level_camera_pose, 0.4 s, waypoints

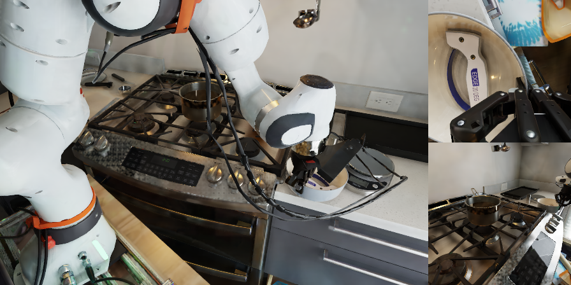R 236 589 567, 8 99 8, -71 11 -69, 5. Camera 640, -1 60 80, 100 2 0
R559647392508599508429511431005

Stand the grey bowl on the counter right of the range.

R559648392509599508428512432000
